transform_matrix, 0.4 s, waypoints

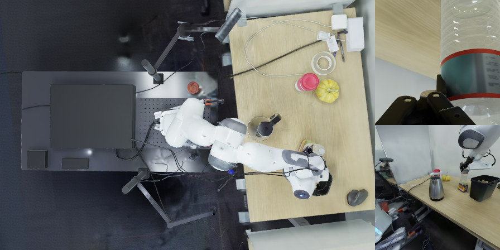R 678 -138 204, 43 52 -74, -77 64 0, 57. Camera 54 -12 1997, -2 0 -100, 100 1 -2
matrix: -0.470 -0.770 0.432 0.678 -0.566 0.638 0.522 -0.138 -0.678 0.001 -0.735 0.204; gripper: 0.057

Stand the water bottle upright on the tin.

matrix: -0.470 -0.767 0.437 0.679 -0.564 0.642 0.519 -0.138 -0.679 -0.003 -0.735 0.196; gripper: 0.016
